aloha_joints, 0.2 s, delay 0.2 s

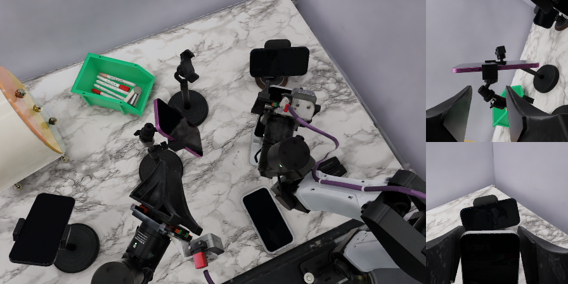R joints 21 90 28 76 57 -9, 382 -312 198, 79 -60 11, -60 -80 -4, 70. L joints -53 76 36 46 0 62, 285 -15 272, 60 -79 9, -33 -35 -88, 43. Camera 121 -16 853, 30 -15 -94, -41 -91 1
[-0.918, 1.319, 0.627, 0.801, 0.007, 1.074, 0.48, 0.365, 1.571, 0.492, 1.322, 1.001, -0.159, 0.78]

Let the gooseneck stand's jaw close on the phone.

[-1.060, 1.438, 0.887, 0.533, -0.298, 1.015, 0.76, 0.296, 1.215, 0.489, 0.878, 0.680, 0.046, 0.34]
